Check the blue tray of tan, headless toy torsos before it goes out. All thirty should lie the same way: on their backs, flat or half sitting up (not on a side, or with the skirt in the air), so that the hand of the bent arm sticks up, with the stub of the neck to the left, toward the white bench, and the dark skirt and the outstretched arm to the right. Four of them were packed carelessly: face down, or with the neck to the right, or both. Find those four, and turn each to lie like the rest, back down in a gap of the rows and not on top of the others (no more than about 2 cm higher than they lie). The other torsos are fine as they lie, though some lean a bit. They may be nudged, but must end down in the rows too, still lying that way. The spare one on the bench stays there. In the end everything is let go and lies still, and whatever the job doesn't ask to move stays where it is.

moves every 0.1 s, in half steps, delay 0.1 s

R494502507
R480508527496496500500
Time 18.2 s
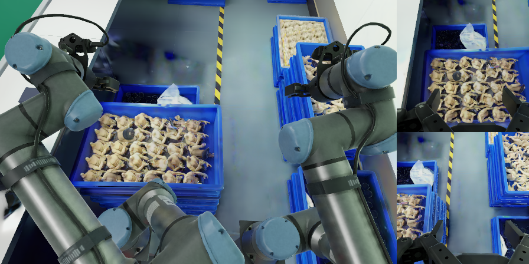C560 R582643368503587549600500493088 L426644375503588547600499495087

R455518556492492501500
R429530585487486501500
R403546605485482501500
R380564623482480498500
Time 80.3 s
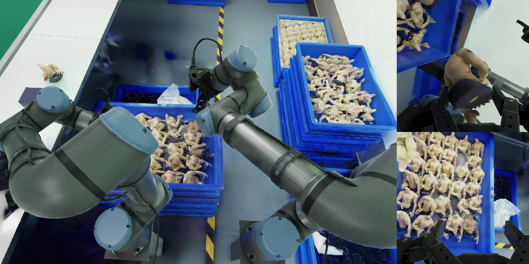C560 R495681392452586518496478597087 L452688350591534478539411524063

hold
hold
hold
hold
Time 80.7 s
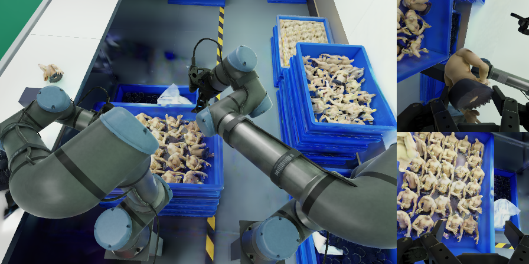C560 R495681392452586518496478597087 L452688350591534477538410518063

R493506498497502503500
R477518490490504512500
R452536475478510526500
R438548459467514536500
R429552443455516545500
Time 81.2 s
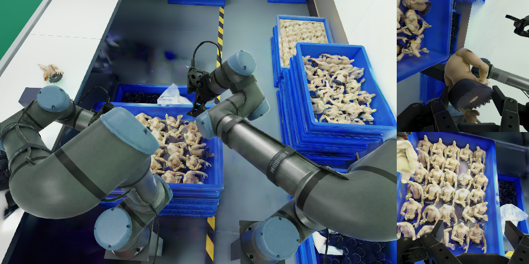C560 R489685389444582512502486599087 L452688350591534477539410518063

R434548427448516548500
R443540412443512547500
R459528404442508544500
R476516404444504538500
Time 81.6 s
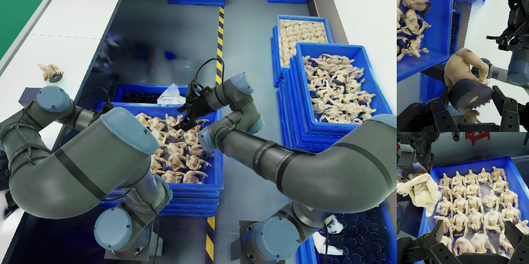C560 R477693375422562494510521597087 L452687350591534477539410518063

R492508411450500532500
R500502427460498524500
R503500452473498514500
R503500480489500504500
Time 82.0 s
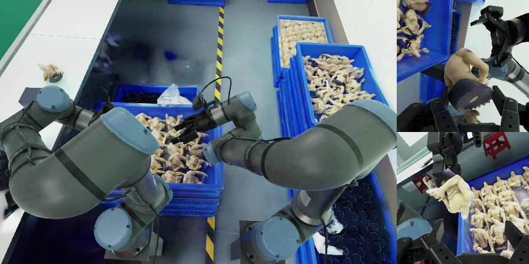C560 R475695359412542479503550586087 L452687350591534477539410518063

R502500495
hold
hold
hold
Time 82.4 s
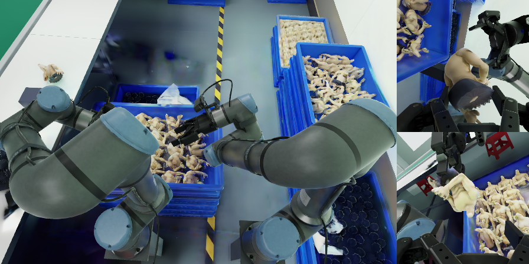C560 R475695358411540478502553585087 L452687350591534477539410518063

hold
R490504497500500500460
R483508496500498500460
R478510493500498500460
R481508496500498500476
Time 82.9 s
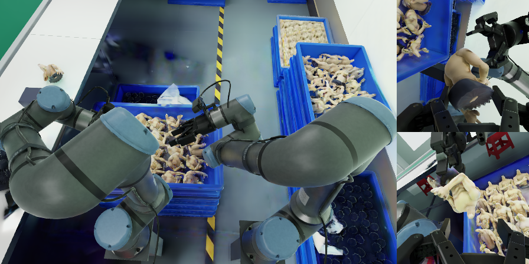C560 R474695357411540477502553585062 L452687350591534477539410518063

R483508496500500500492
R486508497
R486508497
R490506497
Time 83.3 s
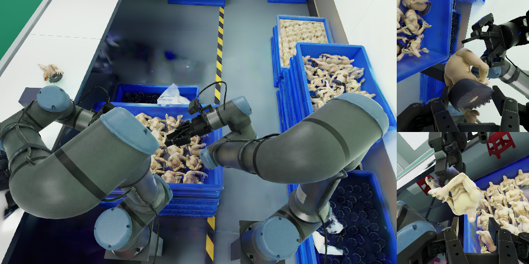C560 R471697356412540477502553585046 L452687350591534477539410518063

R490504497
R493504498
R490506497
R491506499
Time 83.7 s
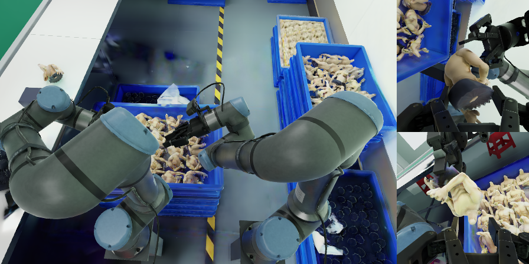C560 R469697356412540477502553585046 L452687350591534477539410518063

R491504499
R494504500
R493502498
R493502498
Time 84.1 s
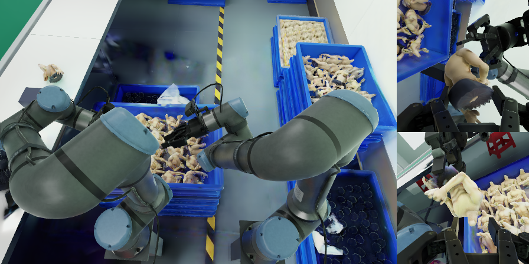C560 R468698355412540477502553585046 L452687350591534477539410518063

R494502500
R494504500
R494504500
R496502500
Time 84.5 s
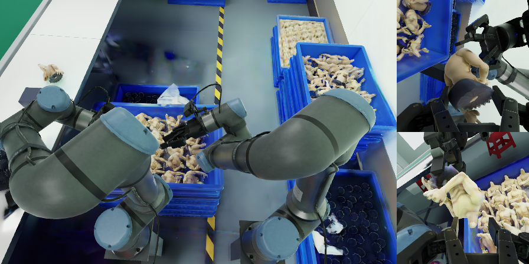C560 R467699355412540477502553585046 L452687350591534477539410518063

R496502500
R496502500
R494504500
R494504500
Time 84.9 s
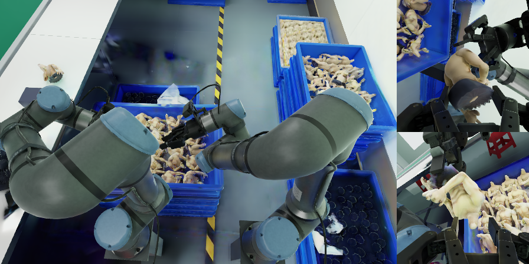C560 R466699355412540477502553585046 L452687350591534477539410518063

R494502500
R496502500
R496500500500500500460
R498502501500500500460
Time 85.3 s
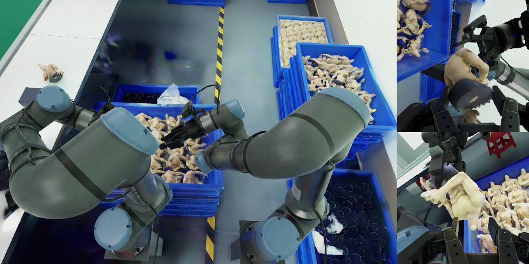C560 R465699355412540477502553585046 L452687350591534477539410518063

R498500501500500500460
R501500502500500500471
R501500502500500500485
R501500502500500500485
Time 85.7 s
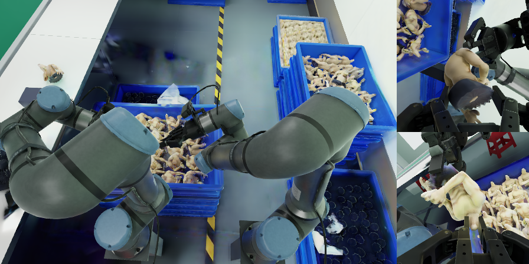C560 R465699354412540476502553585015 L452687350591534477539410518063

R501500502500500500485
hold
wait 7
L500500500500500500524
L500500500500500500524
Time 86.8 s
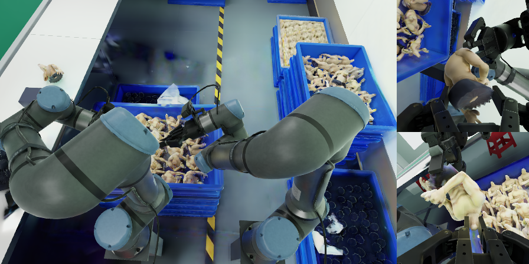C560 R465699355412540476502553585015 L452687350591534477538410518063

L500500500500500500524
L500500500500500500516
L500500500500500500505
hold
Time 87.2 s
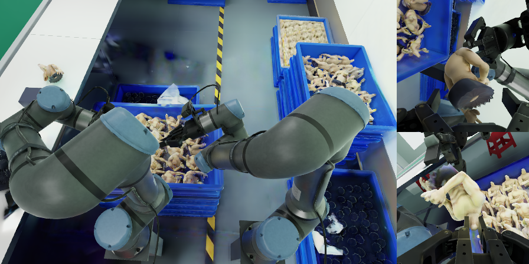C560 R465699355412540477502553585015 L452687350591534477538410518087

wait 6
L488496502
L478492504
L469490508
L471490507
